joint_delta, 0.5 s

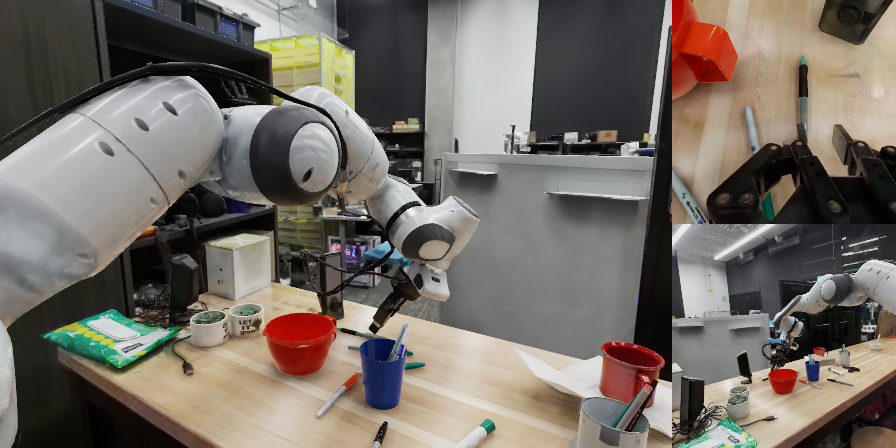R joints -11 52 2 -71 33 113 61, 732 2 35, -2 54 -84, 100 5 0, 32. Camera -50 -390 437, 83 53 -19, 54 -84 0

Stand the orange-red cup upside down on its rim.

R529459514590361306331500
